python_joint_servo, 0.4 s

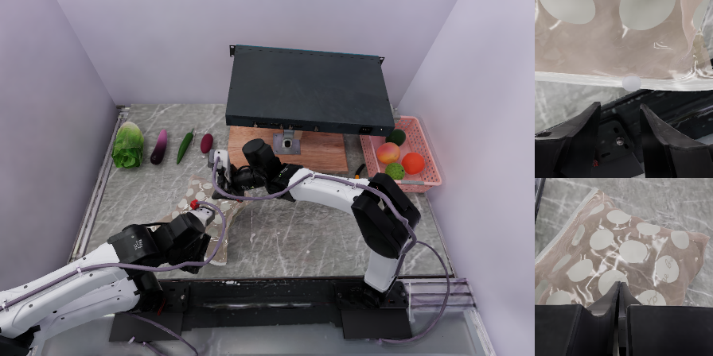R joints 48 106 70 7 -40 -17, 249 133 146, -5 93 -37, 100 3 -5, 0. L joints -55 44 34 -57 -7 -30, 87 182 83, 32 -26 -91, -42 -90 10, 38. Camera -122 8 855, 52 -3 -86, -2 -100 2
right.servo_j([0.846, 1.855, 1.221, 0.120, -0.707, -0.295])
right.gripper.move(0.000)
left.servo_j([-0.967, 0.769, 0.591, -0.995, -0.123, -0.529])
left.gripper.move(0.038)

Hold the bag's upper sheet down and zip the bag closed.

right.servo_j([0.847, 1.861, 1.213, 0.106, -0.697, -0.291])
left.servo_j([-0.953, 0.768, 0.590, -0.960, -0.106, -0.511])
left.gripper.move(0.037)
